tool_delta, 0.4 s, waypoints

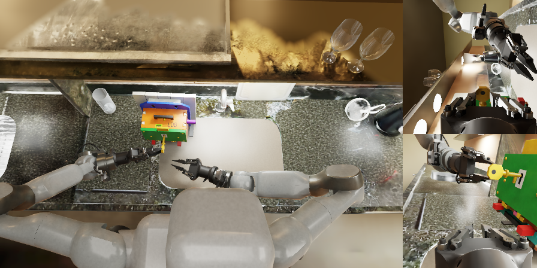R -102 1137 270, -91 26 32, 28 -17 94, 18. L -148 1039 297, 98 -2 21, 3 100 -1, 27. Camera 1217, 1 94 33, 100 -1 0

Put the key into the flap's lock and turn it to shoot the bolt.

R500500500500500500501 L495499501500500500488
